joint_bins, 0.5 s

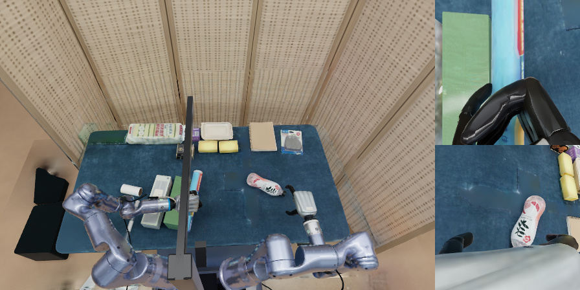R joints 2 -68 1 -92 -92 86 -5, 307 -373 178, 39 53 -75, 89 -2 45, 97, tips -12 76 137, -18 158 142, -26 78 89, -36 77 70, -51 83 61. L joints -58 -78 2 -91 115 47 39, 342 61 120, 34 -4 -94, -18 -98 -3, 43, tips 22 88 120, 42 125 140, 37 73 85, 46 78 65, 62 74 56. Camera -146 -46 1272, 57 -1 -82, -2 -100 0

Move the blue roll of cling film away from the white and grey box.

128 128 128 128 128 128 128 255 128 128 128 128 128 128 128 128 128 128 128 128 128 128 128 130 87 120 152 115 107 151 0 128 128 128 128 128 128 128 128 128 128 128 128 128 128 128
